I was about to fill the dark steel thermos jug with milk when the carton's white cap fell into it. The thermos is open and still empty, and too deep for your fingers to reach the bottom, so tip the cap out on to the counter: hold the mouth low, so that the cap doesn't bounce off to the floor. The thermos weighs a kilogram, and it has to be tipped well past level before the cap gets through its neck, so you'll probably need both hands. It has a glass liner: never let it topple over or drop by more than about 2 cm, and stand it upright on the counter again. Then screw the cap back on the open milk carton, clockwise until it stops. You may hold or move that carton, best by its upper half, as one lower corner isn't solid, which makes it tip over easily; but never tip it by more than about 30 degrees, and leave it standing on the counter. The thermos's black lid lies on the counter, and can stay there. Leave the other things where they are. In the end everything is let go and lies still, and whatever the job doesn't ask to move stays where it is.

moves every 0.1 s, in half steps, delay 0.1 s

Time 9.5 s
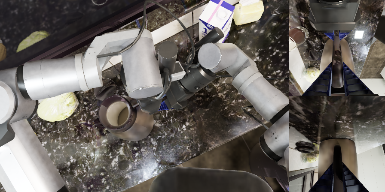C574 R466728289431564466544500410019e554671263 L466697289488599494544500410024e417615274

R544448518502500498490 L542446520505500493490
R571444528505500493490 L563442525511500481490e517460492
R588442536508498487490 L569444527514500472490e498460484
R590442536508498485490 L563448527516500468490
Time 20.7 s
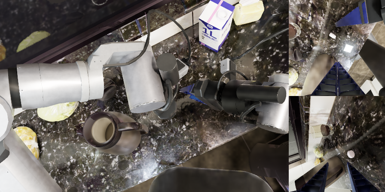C574 R497712300430562534562577485046e603645251 L478699286504600500578497438004e424596268

R568494566570470489540e528476473 L522550529499452490500
R566498565564474488540e513460492 L519562527499452490500e505538523
R548498549541486491540 L506540513499472496500
R559500560548484488526 L505546505497478496500
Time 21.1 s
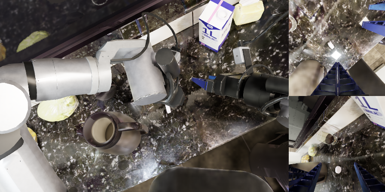C574 R507711310426551544565571527084e606639249 L482708290510600502593492463004e426601272

R569496574566474487513 L511566511497466492500
R589502589579470480500e490500513 L503580506495462493500
R595508593575478482500 L503574504497466494500
R581506589569482485500 L503564504497474494500e498548518
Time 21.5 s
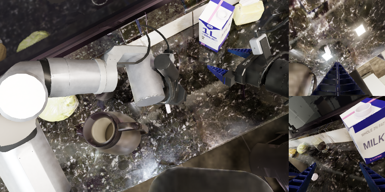C574 R522710327421531552561536571102e603636253 L484722292515599503598485489004e427608276

R579504589565482484500 L500554502497478496500e490548515
R561500569550486488500 L502538502499482496500
R548502551536492491500e477558505 L504528503499488496500
R523500525519496496500e490538499 L500516502498494500500
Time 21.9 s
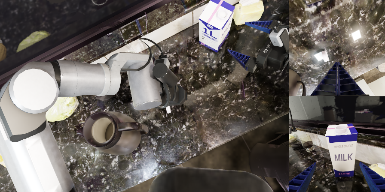C574 R533710340417520552554505584102e599646256 L484730293518598504598482501004e427614278

R512498514 L498506502
R501496504
hold
hold
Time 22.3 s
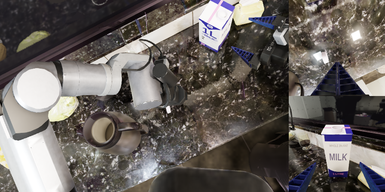C574 R536711342417517552553500585102e597650256 L484732293518598503598482503004e428616278

R489500509 L500514500
R480502513 L500530500
R467504522 L496540497
R462504527500502500500 L494542497e495540507
R460504527 L484528496499500506500e489534505
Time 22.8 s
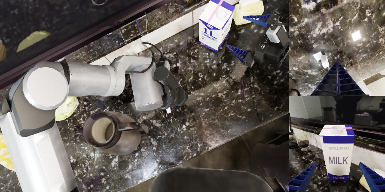C574 R531712345417517552553500585102e594652258 L484737293518598504598482502004e429619279

R464504526 L477514493497498510500
R466504526 L474502497499498510500
R466504526 L471500494498500512500
R473504523 L474484495499502510540e482502496
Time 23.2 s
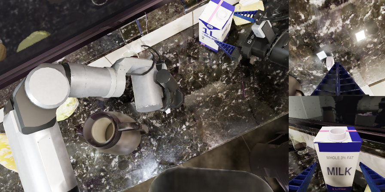C574 R522713350417517553553500584102e587655261 L479740292510599502599490503004e427622279

R477504519 L480470495497500508540e475496493
R488502513 L473476492497500510539
R496500503 L461486489496500516520
R502500500500500498463 L473494494499500510508
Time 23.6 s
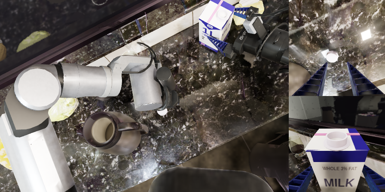C574 R519714353417517553554500584102e583656263 L474736290503600500600497503050e425621279

R502500500500500500463 L492498499
R500500500500500500476
R500502500500500500489
R502500500500500500490
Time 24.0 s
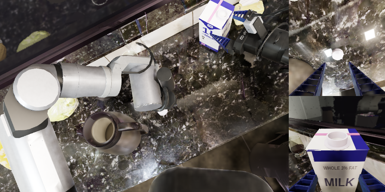C574 R519713353417517553554500584076e583656263 L472735290500600500600500503055e425620279

R500500500500500500490
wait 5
L502516498
L502530498
L501538496
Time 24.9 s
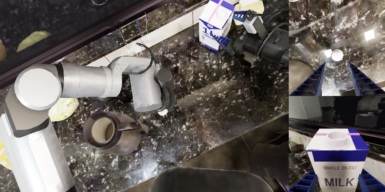C574 R519713353417517553554500584075e583656263 L472738290501600500600499503055e426622279

L500538498
L500534498e494542503
L500528498e488544500
L500516498
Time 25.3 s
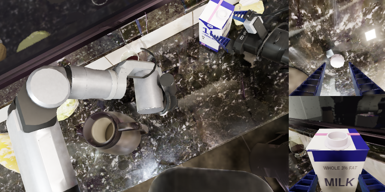C574 R519713353417517553554500584075e583656263 L472745289500600500600500503055e426627280

L500506500
L500500500500500500470
L500500500500500500470
L502500500500500500482
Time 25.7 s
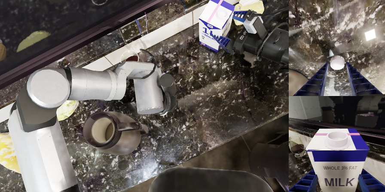C574 R519713353417517553554500584075e583656263 L472745290500600500600500503035e426630280

L500500500500500502491
L500500500500500502491
L500500500500500500491
hold
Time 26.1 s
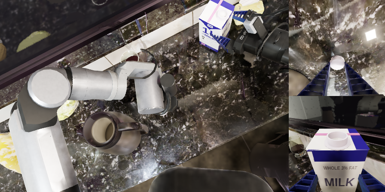C574 R519713353417517553554500584075e583656263 L472746290500600500600500503034e426629280

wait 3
L502478500500494500490
L502456502500488500490
R498488498 L503420506500480500490
R495476495 L505394507500472500490
R475478476 L508372513502456498490e465436477
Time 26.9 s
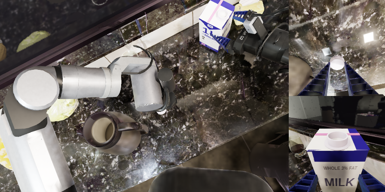C574 R519713352418519553554500584075e585655262 L472731290500600499598500519034e422621278

R453480461 L509368511502444500490e466436471
R436482451 L508376513500430500490
R436482449 L510384515502422498490
R440480452 L506394517502418500490
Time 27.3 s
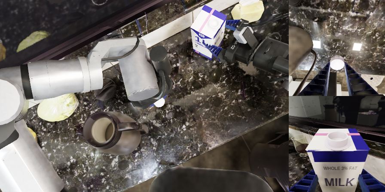C574 R510713344418520553554499584075e591654259 L473705292500600499575501566034e417608272

R440480452 L508398517502418500490
R438480451 L509408523502418500490
R440482452 L511418526504418501490
R440480452e509548465 L514440532504418503490
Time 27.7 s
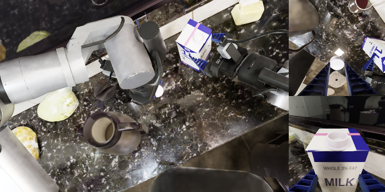C574 R501713335418520553554499584075e594658255 L475688295500600500529500596034e417600268

R438480451e503558460 L515458538503418504490
R438480451 L518478545501418504490
R442480452 L521490551503418504490
R442480452 L519498551503420506490
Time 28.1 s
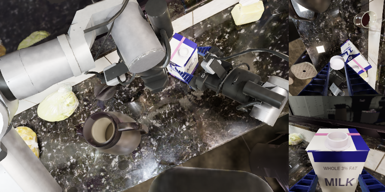C574 R490714325418520553554499584075e594669247 L479681303498600501468499595034e424595268

R442478454 L520500549503424506490
R452484463 L512520534501450504490
R463488473 L505538521500474502490
R480496487 L499544508500488502490
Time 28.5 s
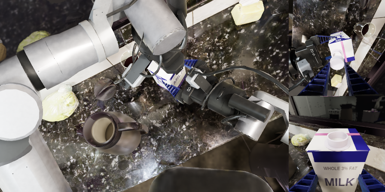C574 R479714315417519553554500584075e590680239 L483685312494600500428496570034e435596271

R490502497 L497538504
L498522500
L498508498
hold
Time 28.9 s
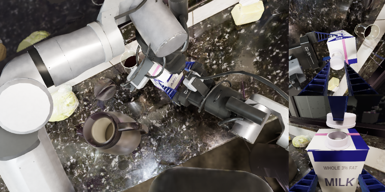C574 R478714315417517553554500584075e588682238 L482689313494600500427495568034e436598272

hold
L497508496502500500490
L495514493504500499490
L495516495
L496516497
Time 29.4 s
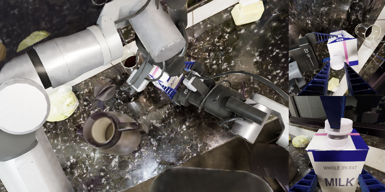C574 R478714315417517553554500584075e588682238 L482692312494600502427495568034e435599272

L498516498
L498518498e493520509
L498518500e492522511
L498516500
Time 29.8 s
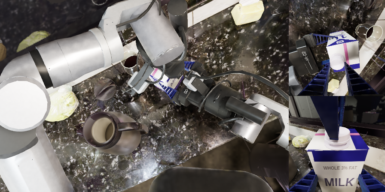C574 R478714315417517553554500584075e588682238 L482694312494600502427494568034e434600273

L498512500498506500490
L498512500498512502490
L498512500498536502490
L498512500496560501490
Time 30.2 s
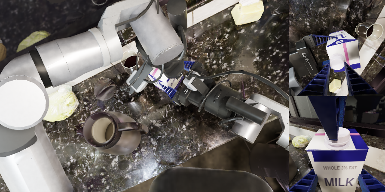C574 R478714315417517553554500584075e588682238 L482694312494600502433495574034e433601274

L498512500494576501490
L498512500494586501490
L498510500494586501490
L498510500494582501490
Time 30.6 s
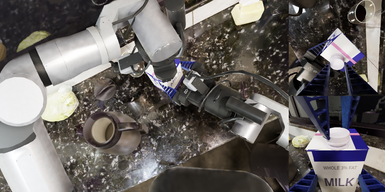C574 R478714315417517553554500584075e588682238 L482695312494600502486497599034e431604275

L498510500496566501490
L498510500496550501490
L498510500498526502490e499518508
L498510498
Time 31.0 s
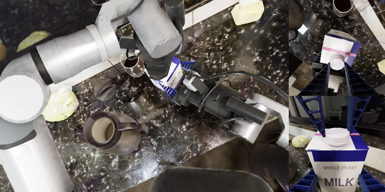C574 R478714315417517553554500584075e588682238 L482695312495600502531500595034e431607276

L498510498
L498510498
L498510500
L498510500
L498510498
L498510498
L498510500
L498510498
L498510498
L498510500
L498510500
L498510500496526501490
L498510500496552501490
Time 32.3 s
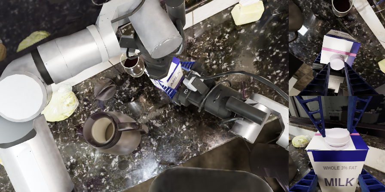C574 R478714315417517553554500584075e588682238 L482695312495600502539500592034e431609277

L500508500496572501490
L500506500494586503490
L500504500494590503490
L500504498494590501490
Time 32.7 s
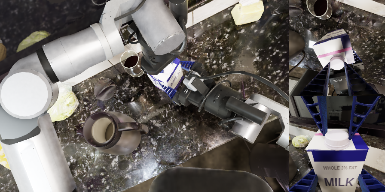C574 R478714315417517553554500584075e588682238 L482696313494600502585504552034e432611278

L500504498494576501490
L500504498496562501490
L500504498498532502490
L498504498498508502490
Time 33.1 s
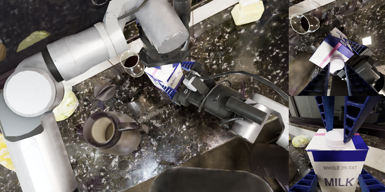C574 R478714315417517553554500584075e588682238 L482696313495600502599505512034e433613278

L498504498
L498504498
L498504498
L498504498
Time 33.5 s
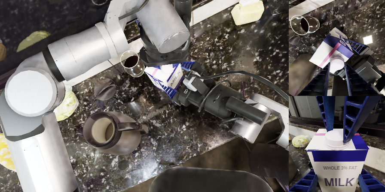C574 R478714315417517553554500584075e588682238 L482696313494600502599505510034e434613279

L498504498
L498504498
L498504498
L498504498
L498504498
L498504498
L498504498
L498504498498528502508
L498504498496556501500
L500504498494582501500
L500504498494600503500
L500502498494604503500
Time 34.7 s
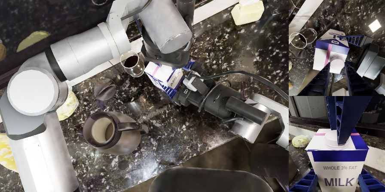C574 R478714315417517553554500584075e588682238 L482696313495600502588506453035e434614279

L499502496494604503500
L499502496494604503500
L495502495494604503500
L494500497494594503500
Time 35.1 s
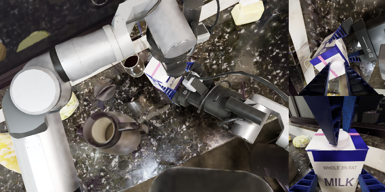C574 R478714315417517553553500585075e588682238 L483696312495600502536504407034e435615279

R504502503 L492500497493582505500e496492497
R504502503 L490500501497544504500e498490498
L488500502501508504500
L492500503
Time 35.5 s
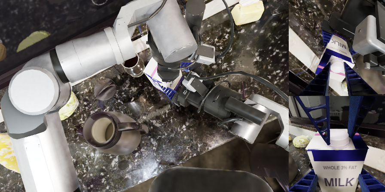C574 R478714314417517553553500585075e588682238 L484696311495600501491501400033e434615279

L492500503
L492500503
L492498503
L494498503
L494500503
L494500503
L494500503
L496500501
L496500501
L496500501
L496500501
L496500501
L496500501
L496500501
L496500501
L496500501500500500526
L496500501500500500526
